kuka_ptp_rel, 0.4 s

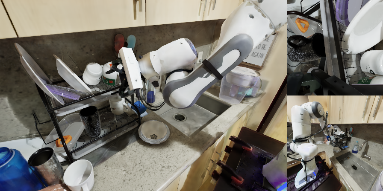R joints 25 11 -3 -128 -8 201 125, 670 304 377, 80 38 -46, 58 -27 77, 88. Camera 221 601 633, 57 -64 -52, -76 -65 -2

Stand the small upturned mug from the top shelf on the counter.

PTP_REL {A1 9.62, A2 -0.33, A3 -7.44, A4 2.38, A5 23.78, A6 1.34, A7 -2.34}
